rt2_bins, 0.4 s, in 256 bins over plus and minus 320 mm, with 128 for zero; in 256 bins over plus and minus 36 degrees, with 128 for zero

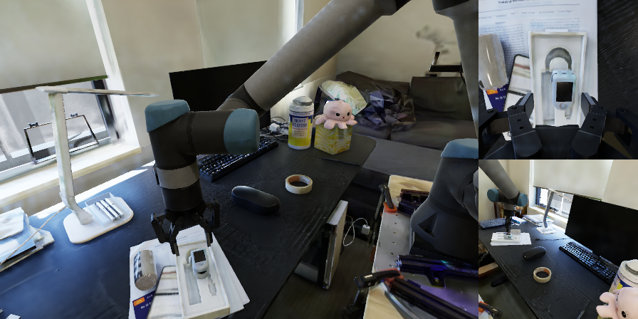R 475 354 97, -6 4 -100, -62 -79 0, 59. Camera 157 626 489, 50 -75 -44, -84 -54 -5

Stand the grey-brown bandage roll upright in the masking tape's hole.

0 132 129 131 136 139 130 51
